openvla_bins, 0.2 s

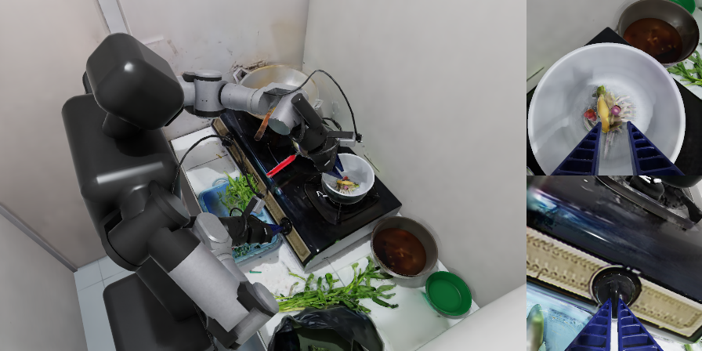R 51 165 1107, 76 -5 65, 63 34 -70, 8. L 238 -8 1064, 64 59 49, -27 77 -57, 28. Camera 1081, 0 -58 -81

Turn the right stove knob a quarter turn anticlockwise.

128 128 128 95 130 99 1 112 107 108 129 128 128 70
